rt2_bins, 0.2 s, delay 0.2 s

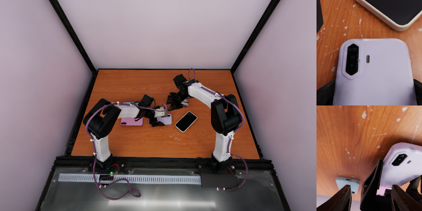R 344 -48 81, -2 50 -87, -97 -21 -9, 42. L 286 -10 18, 3 -73 -69, -100 -2 -2, 75. Camera -118 0 851, 52 2 -85, 2 -100 -2

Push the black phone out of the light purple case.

0 128 128 127 128 129 129 136 128 128 128 128 128 128 157
